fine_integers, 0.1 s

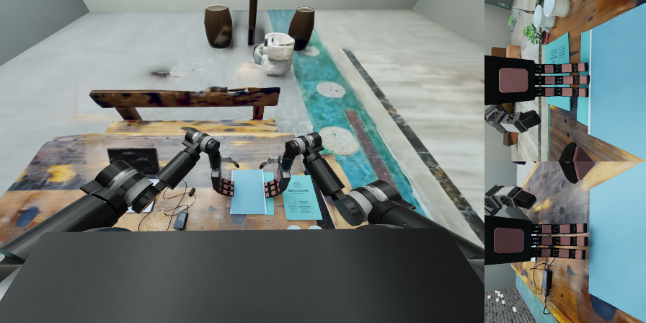R 553 -111 162, 75 32 -58, -66 28 -70, 117, tips -37 85 166, 67 207 224, 66 235 199, 64 254 167. L 555 29 170, 78 -34 -53, 62 25 75, 117, tips -33 -92 164, 57 -217 211, 52 -242 184, 50 -260 152. Base. Camera 112 2 963, 55 0 -84, -1 -100 0
55335,-11050,16176,-14486,16687,-3515,11695,-3723,8474,16615,6663,20669,22358,6624,23472,19911,6358,25416,16737,55549,2863,17025,14573,15861,3916,11729,-3304,-9183,16356,5700,-21696,21050,5212,-24166,18376,4972,-26003,15173,0,0,0

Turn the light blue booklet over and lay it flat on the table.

55286,-11207,16229,-14483,16702,-3511,11675,-3713,8480,16612,6627,20654,22347,6590,23472,19913,6426,25411,16726,55541,2842,17032,14560,15870,3899,11742,-3333,-9168,16360,5745,-21695,21044,5225,-24168,18376,4980,-25988,15161,0,0,4
